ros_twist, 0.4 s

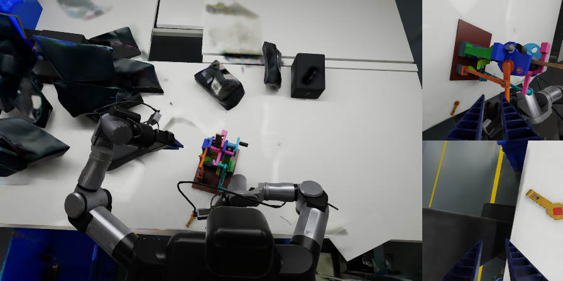R 119 44 70, -51 45 -73, 86 21 -47, 35. L 417 170 327, 13 -66 -74, 5 -74 67, 25. Camera 55 48 1298, 38 0 -93, 4 -100 2

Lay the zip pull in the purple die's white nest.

right_twist: {linear: {x: 0.009, y: 0.061, z: -0.029}, angular: {x: 0.10, y: -0.50, z: 0.68}}
right_gripper: {position: 0.036}
left_twist: {linear: {x: 0.017, y: 0.018, z: 0.001}, angular: {x: 0.00, y: 0.00, z: 0.00}}
left_gripper: {position: 0.026}
